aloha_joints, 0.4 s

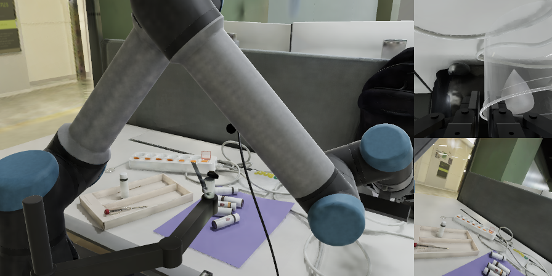R joints -250 -53 101 -163 -45 -237, 526 -531 161, 77 -2 -64, 4 100 1, 7. Camera -352 -606 566, 79 51 -33, 54 -84 0
[-4.359, -0.918, 1.766, -2.842, -0.780, -4.141, 0.09]

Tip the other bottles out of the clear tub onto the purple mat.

[-4.358, -0.875, 1.771, -2.889, -0.782, -4.141, 0.00]
